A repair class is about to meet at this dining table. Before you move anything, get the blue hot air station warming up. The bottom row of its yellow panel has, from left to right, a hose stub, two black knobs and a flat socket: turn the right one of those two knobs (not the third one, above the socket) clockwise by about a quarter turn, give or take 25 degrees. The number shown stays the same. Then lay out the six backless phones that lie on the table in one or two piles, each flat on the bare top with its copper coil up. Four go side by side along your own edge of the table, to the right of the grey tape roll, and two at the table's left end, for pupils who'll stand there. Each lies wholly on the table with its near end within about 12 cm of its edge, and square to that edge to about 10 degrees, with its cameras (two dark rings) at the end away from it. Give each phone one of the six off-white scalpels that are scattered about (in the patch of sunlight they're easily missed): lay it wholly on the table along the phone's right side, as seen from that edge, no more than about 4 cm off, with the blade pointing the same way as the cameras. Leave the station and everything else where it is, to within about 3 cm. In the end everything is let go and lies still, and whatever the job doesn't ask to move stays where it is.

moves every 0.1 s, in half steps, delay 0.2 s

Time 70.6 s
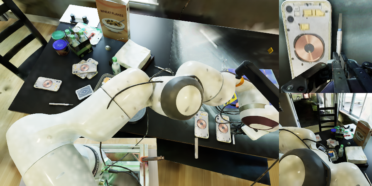C564 R634701290498600499598502482008e522595294

R521484529
R516486525
R512488517
R506492509
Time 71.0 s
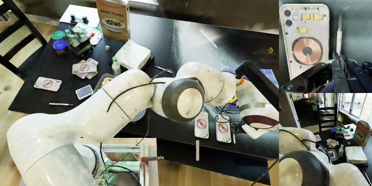C564 R636700292499600499598501483008e523595293

R502496501
hold
R497500498
R496500499
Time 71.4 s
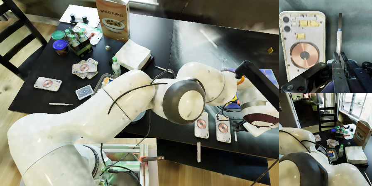C564 R637700293500600499599500483008e523595292

R496500502
R496500502
R496500499
hold
hold
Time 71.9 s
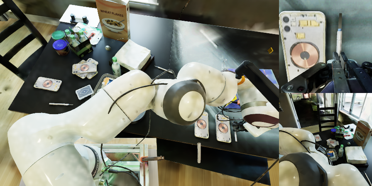C564 R637700293500600500599500483008e523595292

hold
R496504499
R496510499
R496512499
R497514498
R498512496500500500514
R501510496500500500513
R501508496498500499513
R501508496
